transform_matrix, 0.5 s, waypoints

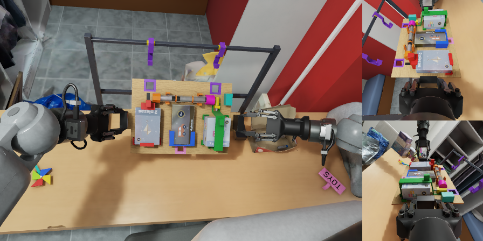R 405 -106 223, 39 85 -37, 77 -8 64, 46. L 440 234 225, 45 -63 -63, -77 9 -64, 46. Camera 15 232 873, 53 -20 -83, -16 -98 14
right matrix: -0.509 0.768 0.389 0.405 0.529 -0.078 0.845 -0.106 0.679 0.636 -0.367 0.223; gripper: 0.046
left matrix: -0.453 -0.767 0.454 0.440 -0.773 0.085 -0.628 0.234 0.443 -0.636 -0.632 0.225; gripper: 0.046

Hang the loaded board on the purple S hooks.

right matrix: -0.628 0.639 0.444 0.428 0.532 -0.063 0.844 -0.108 0.567 0.767 -0.300 0.272; gripper: 0.030
left matrix: -0.515 -0.638 0.572 0.459 -0.775 0.060 -0.629 0.233 0.367 -0.767 -0.526 0.275; gripper: 0.030
